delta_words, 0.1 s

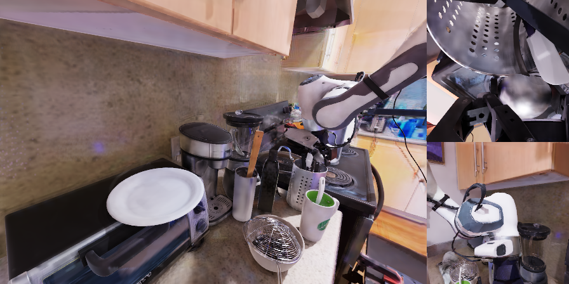R 453 305 646, 39 91 12, -30 0 96, 56. Camera 486, 1 34 94, 100 -2 0

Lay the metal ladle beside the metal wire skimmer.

R right 1 up 1 tipaway 0 close 40
